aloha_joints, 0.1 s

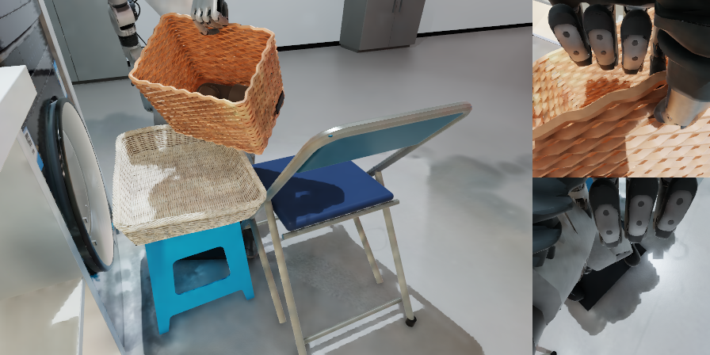R joints -1 -26 29 58 -17 -30 -24, -190 -142 167, -44 74 -51, -42 33 85, 90, tips -35 -58 129, -40 -171 116, -7 -90 78, 6 -95 73, 20 -99 74. L joints -53 107 12 -49 -16 26 -58, 163 137 494, -56 5 -83, 79 -28 -55, 8, tips -1 84 134, -2 107 134, 3 91 84, 15 95 78, 26 99 74. Camera 894 293 615, -83 -6 -56, -7 100 0
[-0.926, 1.875, 0.212, -0.858, -0.282, 0.456, -1.016, 0.09, -0.001, 0.084, 0.134, -0.002, 0.107, 0.134, 0.003, 0.091, 0.084, 0.015, 0.095, 0.078, 0.026, 0.099, 0.074, -0.018, -0.459, 0.499, 1.007, -0.290, -0.516, -0.411, 1.00, -0.035, -0.058, 0.129, -0.040, -0.171, 0.116, -0.007, -0.090, 0.078, 0.006, -0.095, 0.073, 0.020, -0.099, 0.074]

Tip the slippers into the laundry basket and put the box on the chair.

[-0.960, 1.946, 0.248, -0.854, -0.417, 0.665, -1.051, 0.00, -0.001, 0.084, 0.135, -0.002, 0.107, 0.134, 0.003, 0.091, 0.084, 0.015, 0.095, 0.078, 0.026, 0.099, 0.074, -0.018, -0.459, 0.499, 1.007, -0.290, -0.516, -0.411, 1.00, -0.035, -0.058, 0.129, -0.040, -0.171, 0.116, -0.007, -0.090, 0.078, 0.006, -0.095, 0.073, 0.020, -0.099, 0.074]
